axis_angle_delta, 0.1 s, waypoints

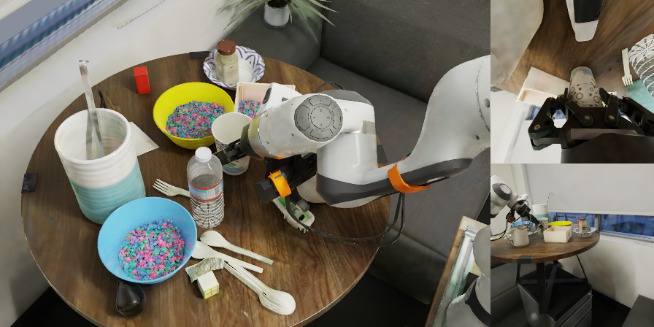R 575 17 65, 56 -28 -78, 45 89 0, 77. Camera 222 640 888, 30 -56 -77, -88 -48 0

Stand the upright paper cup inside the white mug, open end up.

position: 0.8 -0.5 1.3; rotation: -0.45 -0.83 -0.34 7.6; gripper: 7.7
